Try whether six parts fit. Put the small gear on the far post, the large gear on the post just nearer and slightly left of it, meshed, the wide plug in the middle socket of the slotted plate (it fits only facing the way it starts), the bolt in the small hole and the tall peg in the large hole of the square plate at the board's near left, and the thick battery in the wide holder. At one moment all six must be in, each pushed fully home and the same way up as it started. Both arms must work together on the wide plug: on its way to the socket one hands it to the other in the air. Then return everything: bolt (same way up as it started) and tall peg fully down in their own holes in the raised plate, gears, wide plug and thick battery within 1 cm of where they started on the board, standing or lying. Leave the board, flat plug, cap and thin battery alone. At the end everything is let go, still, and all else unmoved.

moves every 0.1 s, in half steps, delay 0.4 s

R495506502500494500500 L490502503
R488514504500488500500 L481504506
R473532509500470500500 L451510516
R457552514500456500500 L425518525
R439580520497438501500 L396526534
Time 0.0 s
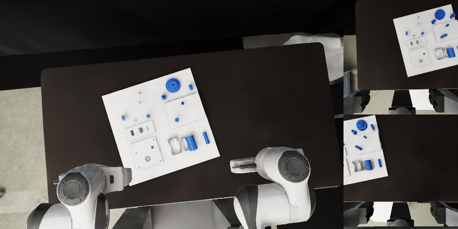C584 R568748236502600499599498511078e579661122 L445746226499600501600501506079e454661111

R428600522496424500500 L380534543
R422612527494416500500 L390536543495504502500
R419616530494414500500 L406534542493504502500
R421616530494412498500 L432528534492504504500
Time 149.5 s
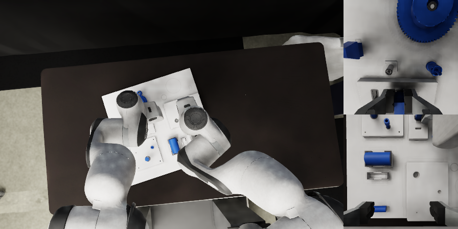C584 R517800268500600500470500595076e568669200 L468817267504597475595503530011e458679201

L501504498510500497500
L501504498510500497500
L501506498511500498500
L501506496512500496500
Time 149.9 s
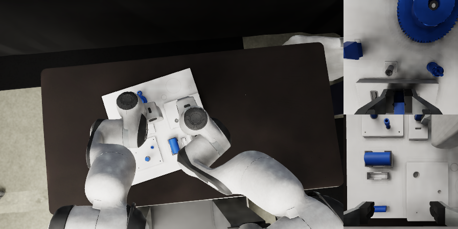C584 R517800268500600500470500595076e568669200 L467817267504597476595503530011e458679201

L501506496510500495500
L501506496510500497500
L501506496508500496500
L501506496508500496500
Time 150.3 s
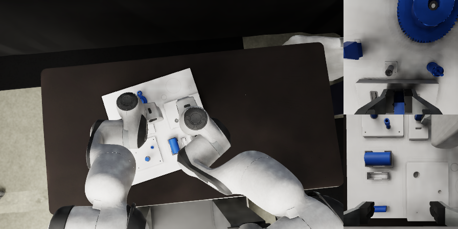C584 R517800268500600500470500595076e568669200 L467817267504597477595503530011e458679201

L501506496508500496500
L501506496508500496500
L501506496508500496500
L501506496508500496500
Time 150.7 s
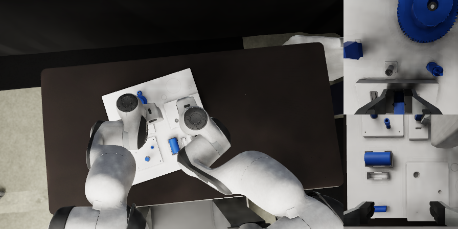C584 R517800268500600500470500595076e568669200 L467817267504598478595502530011e458679201

L501502496508500496500
L501498496508500496500
L501498496508500496525
L501498496508500496525
L502498494506500496518
L502500490
L500498487
L500496489
L500484494
L500470496
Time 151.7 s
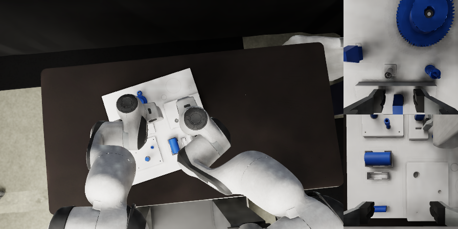C584 R517800268500600500470500595076e568669200 L468818268504598481595502530037e458679201

L500454496
L500440496
L500424494
L501412492
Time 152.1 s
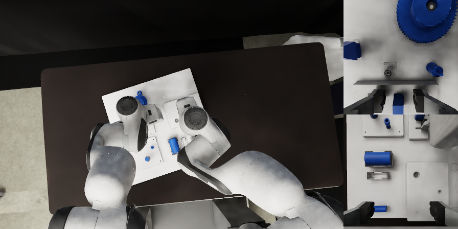C584 R517800268500600500470500595076e568669200 L468818267505598482595501530037e458679200

L485384482
L470360472
L432350447504508501500
L401348427509514503500
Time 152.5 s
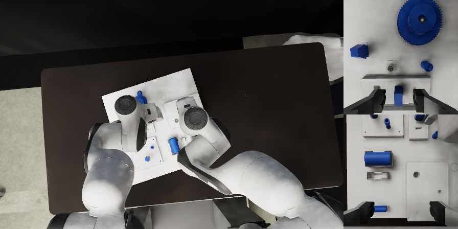C584 R517800268500600500470500595076e568669200 L468812268505598483595500530037e457675197

R492502488 L375356407512520507500
R483502477 L364364394514520507500
R458502446 L363370392514522507500
R434502418 L368372391514520507500
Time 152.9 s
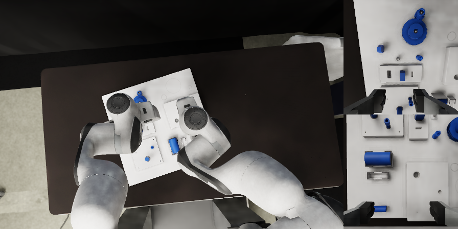C584 R517800268500600500470500595076e568669200 L464795266507598484596498529037e455667185

R420504404 L374376396512520507500
R418506399 L381380401512520507500
R440520425 L401396416511518506500
R462534452 L418414427511516506500
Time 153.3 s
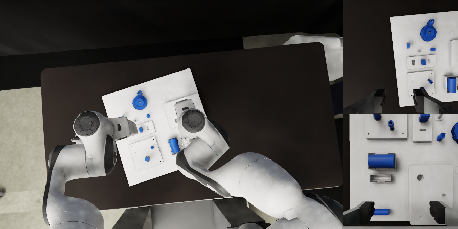C584 R514800264501600499469501595076e566669199 L444776254503600491598498520037e450657162

R482548480 L442438444506512507500
R494562500 L458456457502510505500
R495568507 L471470470500506504500
R491572507 L479478477498506506500
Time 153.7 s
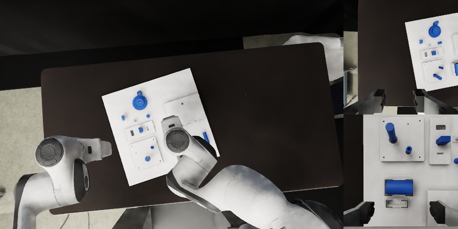C584 R503802249501600498469502595076e562668196 L426760242501600498599499512037e448655140

R485564505 L483486483498504506500
R482554508 L487488484496504505500
R479538511 L488490485
R480528514 L490490486
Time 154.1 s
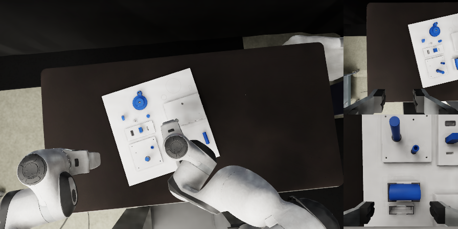C584 R504807247501600500470500595076e560669197 L420754237501600502600499508037e449655130

R479522516 L490490488
R480522514 L490490488
R482522515 L491490490
R482522513 L494490493
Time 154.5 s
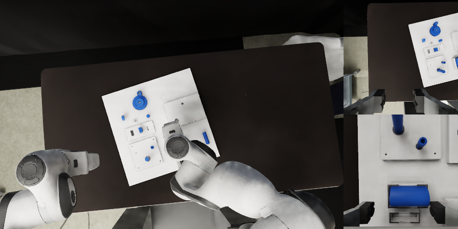C584 R504811246501600499470501595076e558671201 L419753237500600502600500507037e449656129

R483522511 L499492497
R487520506
R492514504
R497506501 L503502503
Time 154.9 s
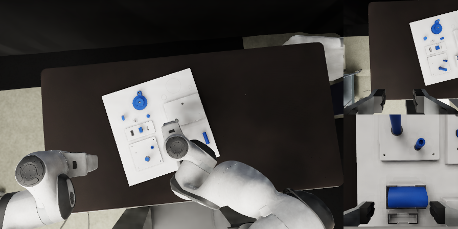C584 R504812247501600500470500595076e558672201 L418753235499600501600501506037e449656129

L503504503
R502492501 L503504503
R503490499 L501504503
R503492499
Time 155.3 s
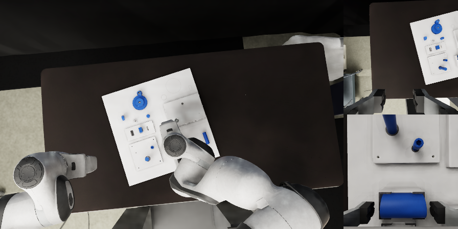C584 R502815248500600499470501595076e557675204 L418752235498600501600502506037e449656127

R503492497
R503492497
R503492497
R503492497
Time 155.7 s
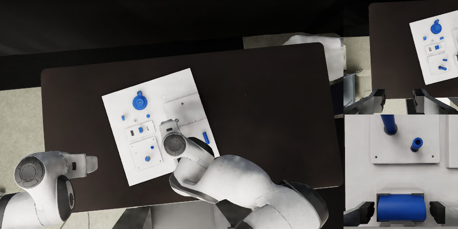C584 R501815249500600500470500595076e557675205 L418752235498600501600502506037e449656127

R503492497
R503494497
R504496495
R505498493
R505500493
R504500495
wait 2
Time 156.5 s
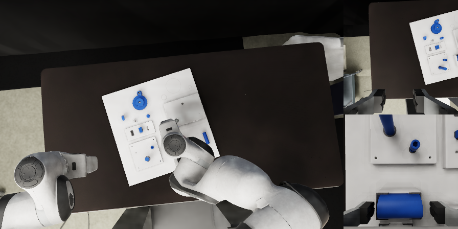C584 R501814249500600500470500595076e557675204 L418752235499600501600501506037e449656127

hold
hold
L499498504
R500500500500500500473
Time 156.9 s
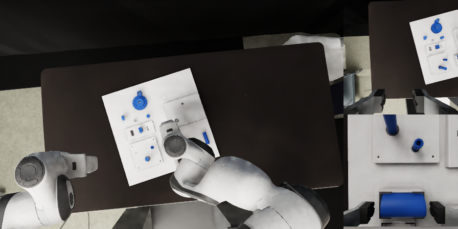C584 R502814248500600500470500595076e557674204 L418752235499600500600501506037e449656128

R500500500500500500473
R500500500500500500487
R500502500500500500493
R500502500500500500493
R500502500500500500493
R503494497
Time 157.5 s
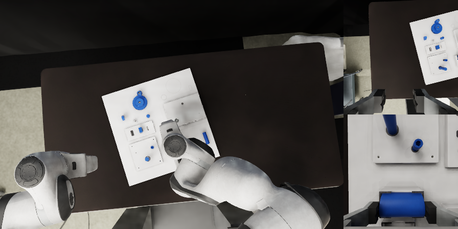C584 R502814248500600500470500595058e557674204 L418752235498600501600501506037e449656128

R505486493
R505472493
R505460493
R507450494
R507446494
R516434502
R525426507
R566440512497496501490
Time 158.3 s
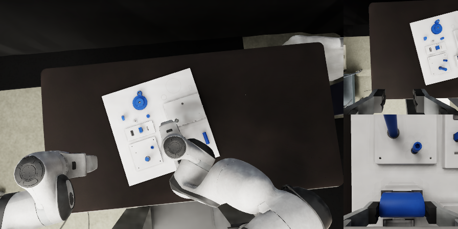C584 R502812248500600501470499595058e558672202 L418752235498600501600502506037e449656128

R605460515497492501490
R607496512497494501490
R590526505497494503490
R547550500498496506490
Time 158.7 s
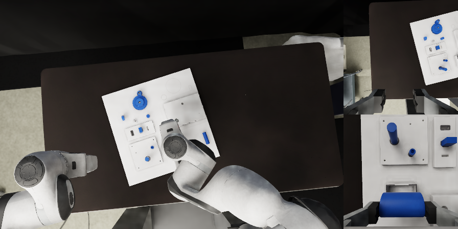C584 R503803248501600501470499596058e561668196 L418752235498600501600502506037e449656128

R515564499500496506490
R497564503500496506490
R488564504498498506490
R483554506498498506490
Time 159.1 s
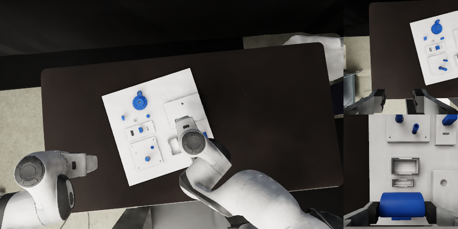C584 R518801250503600500469500595057e566665192 L418752235498600501600502506037e449656128

R483544511
R483534517
R484528520
R484524520
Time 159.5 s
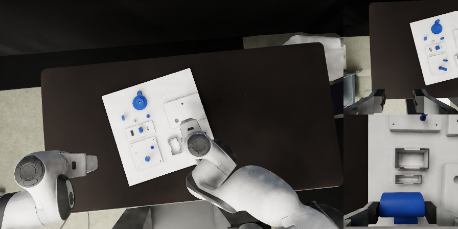C584 R521808249502600500468500595057e566667196 L418752235498600501600502506037e449656128

R485524518
R486524516
R486524516
R486524516
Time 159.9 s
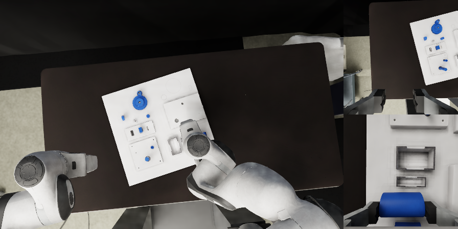C584 R521811248502600500467501594057e565668198 L418752235498600501600502506037e449656128

R485524518
R485522518
R485522518
R485522518
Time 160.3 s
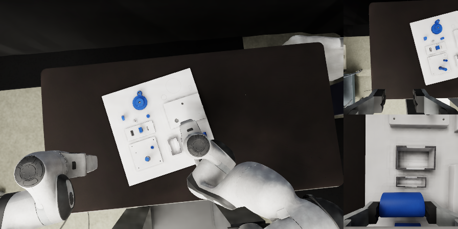C584 R521811248502600500467500594057e565669199 L418752235498600501600502506037e449656128

R486522516
R488522515
R492518510
R495510507
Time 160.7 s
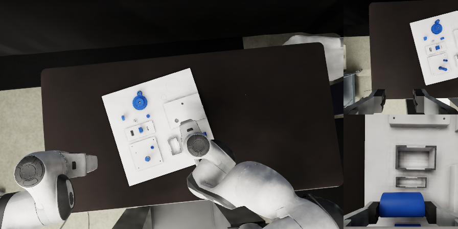C584 R520812249502600500467500594057e565669200 L418752235498600501600502506037e449656128

hold
hold
hold
hold
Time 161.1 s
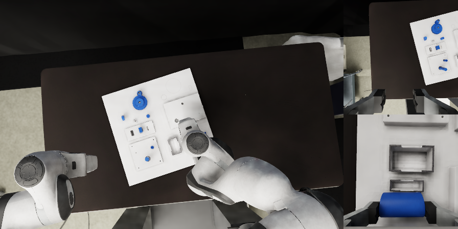C584 R519814250500600500467500594057e564671202 L418752235498600501600502506037e449656128

hold
R500498500
R500496500
R500496500500500500521
R500496500500500500521
R501496498500500500517
R501496498
R501494496
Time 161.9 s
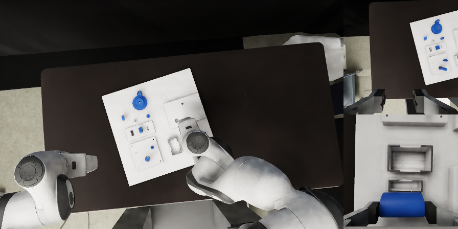C584 R519814251500600500467500594059e564672203 L418752235498600501600502506037e449656128

R501494496
R501494496
R501494496
R501484496
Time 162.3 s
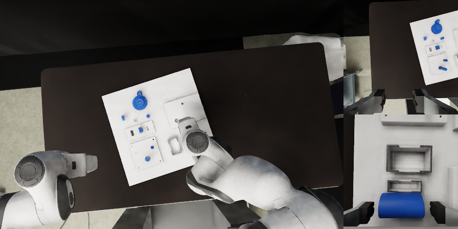C584 R519815251500600500467500594077e564672203 L418752235498600501600502506037e449656128

R501472496
R503456497
R507440498
R512416496
R517398494
R510404485500510496464
R502418477500522496464
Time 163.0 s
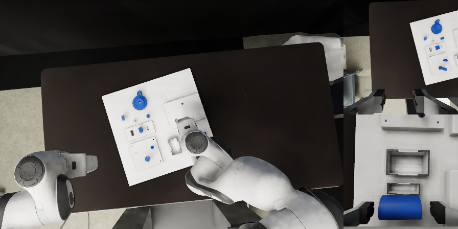C584 R517813251499600501467499594077e565671202 L418752235498600501600502506037e449656128

R479446465500544496480
R460470458497564497500
R443486453497578497507
R432494453494584498500
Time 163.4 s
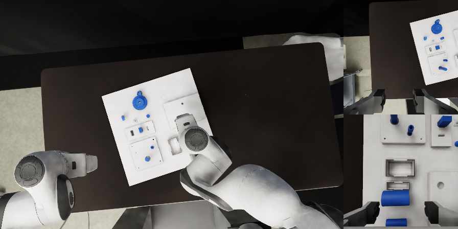C584 R515801253498600501470499595051e566666195 L418752235498600501600502506037e449656128

R428494458496588499500
R426494468496588499500
R425494472496588499500
R424498476494590500500
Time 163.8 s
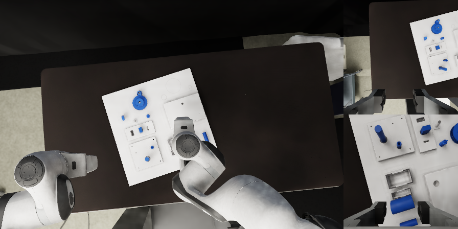C584 R509797249499600502495498600043e564663189 L418752235498600501600502506037e449656128

R422502475494590500500
R419506476494590500500
R421510477492588499500
R421510477491586501500
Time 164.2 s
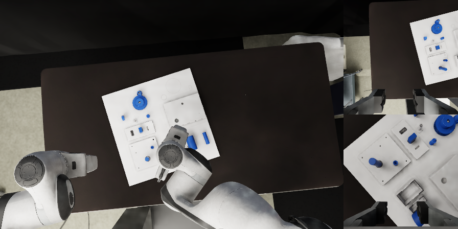C584 R496796242499600503544498590040e559664187 L418752235498600501600502506037e449656128

R438514483492574499500
R454516492494564500500
R468530495494544500500
R474542497494526498500
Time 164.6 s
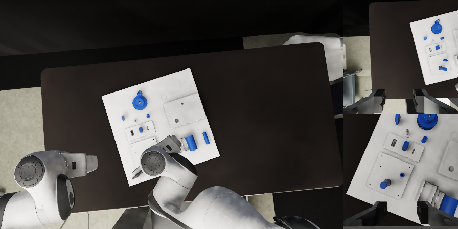C584 R484795238499600503580499561040e553665187 L418752235498600501600502506037e449656128

R481554499494514498500
R484564503496508500500
R490570505
R493572508
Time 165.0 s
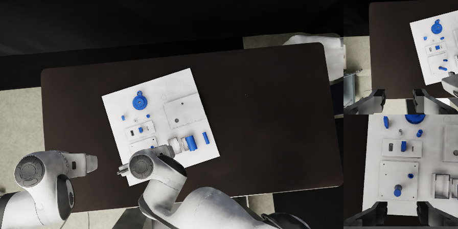C584 R477797236499600502594500535040e549667188 L418752235498600501600502506037e449656128

R495564509
R493556508
R493540508
R493530508
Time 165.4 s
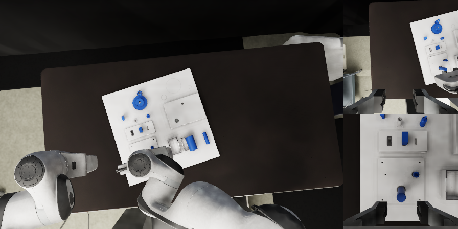C584 R476805235500600500595500531040e545671192 L418752235498600501600502506037e449656128

R493518508
R493510506
R495506507
R495504507
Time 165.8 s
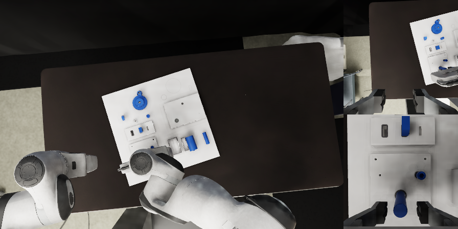C584 R476812235499600499595501530040e542675196 L418752235498600501600502506037e449656128

R495504507
R497506508
R496506505
R497506503
R497504501
hold
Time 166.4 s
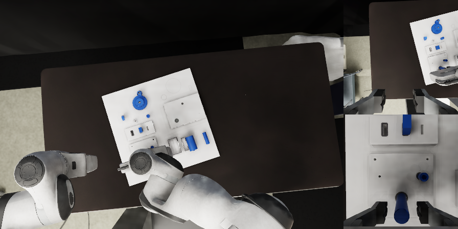C584 R475813235499600500595501530040e541676197 L418752235498600501600502506037e449656128

hold
hold
hold
R502498501500500500469
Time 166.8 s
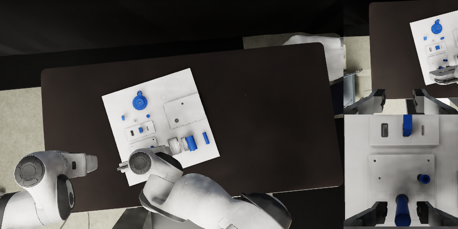C584 R475814235500600500595500530040e540677197 L418752235498600501600502506037e449656128

R503498499500500500469
R503498499500500500483
R501498498500500500494
R501498498500500500494
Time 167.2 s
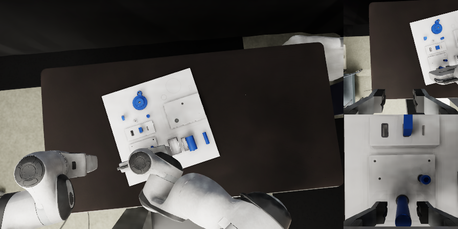C584 R475814236500600500595500530033e540677197 L418752235498600501600502506037e449656128

R501498498500498500494
R503490497500498500504
R506480496
R506468496
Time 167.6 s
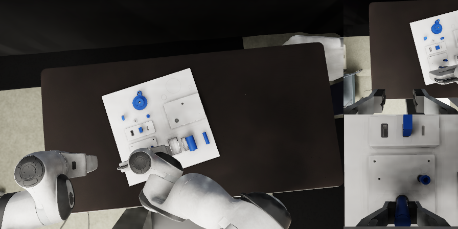C584 R475814236500600500595500530016e540677197 L418752235498600501600502506037e449656128

R507454494
R508430501
R511408506
R545414545498500499500
R585430576494500498500
R623458605491500497500
R642478619489500496500
R640490618486500497500
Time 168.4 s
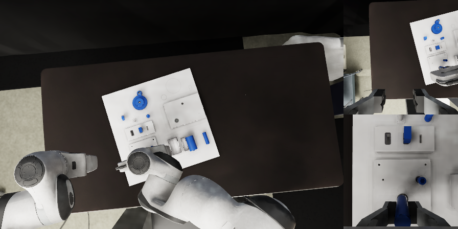C584 R474809237499600502595500530016e543674196 L418752235498600501600502506037e449656128

R629492614488500498500
R592506592490498498500
R558522573489498500500
R521536542489498500500
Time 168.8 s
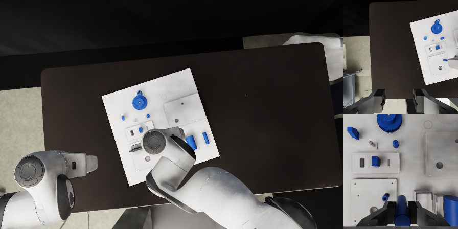C584 R487803252501600501595499530016e550671196 L418752235498600501600502506037e449656128

R498544523489498502500
R490540511490498503500
R489530507493498502500
R492516505495496502500
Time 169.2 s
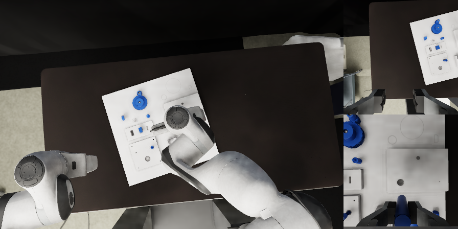C584 R507802269503600500596497529016e556672201 L418752235498600501600502506037e449656128

R494506504
R495500502
hold
hold
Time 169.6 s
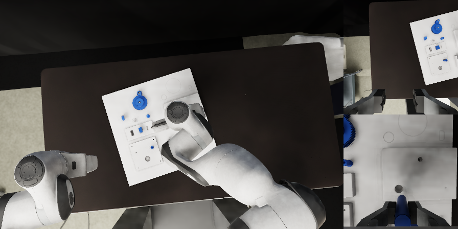C584 R506808271503600497596498529016e556676205 L418752235498600501600502506037e449656128

hold
hold
hold
hold
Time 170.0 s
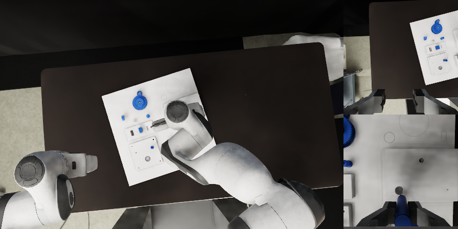C584 R506808272503600497595498530016e555677206 L418752235498600501600502506037e449656128

hold
hold
hold
R499504502
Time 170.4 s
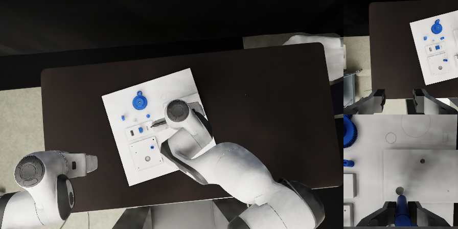C584 R506808272502600497595499531016e555677206 L418752235498600501600502506036e449656128

R498508506
R497508508
R497508508
R498506506
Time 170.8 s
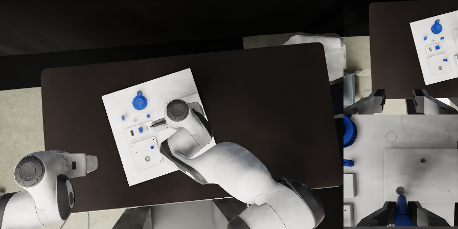C584 R506808272502600496595499531016e555677206 L418752235498600501600502506036e449656128

R499504504
hold
R501502503
hold
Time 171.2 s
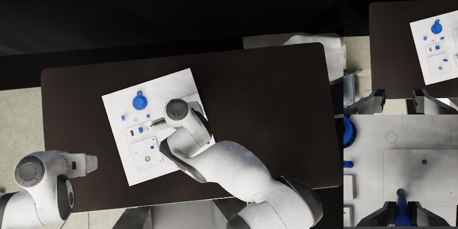C584 R505809272502600496595499531016e555678207 L418752235498600501600502506036e449656128

hold
R501502503
hold
R500502504
hold
R499502504
hold
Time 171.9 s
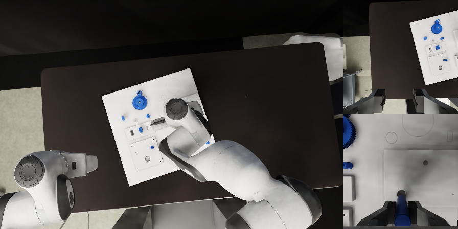C584 R505810273502600495595499531016e555678208 L418752235498600501600502506036e449656128

hold
R499502502
hold
hold
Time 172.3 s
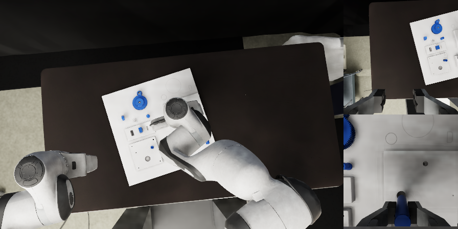C584 R505810273502600496595499531016e554679208 L418752235498600501600502506036e449656128

R499502502
hold
R499502502
hold
R499502502
R499502502
R499504502
R499504504
R500504504
R499504504
R499504502
R499504502
R500506500
